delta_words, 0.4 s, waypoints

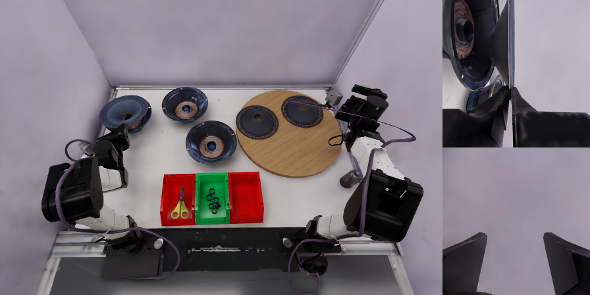R 520 584 541, 37 23 90, 12 -97 20, 70. L -384 705 512, -32 14 94, -6 -99 13, 2. Camera 856, 0 86 51, 100 0 0

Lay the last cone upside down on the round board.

R right 0 tipaway 0 open 1 L right 148 up 3 away 79 tipaway 1 cw 17 tipleft 1 close 2
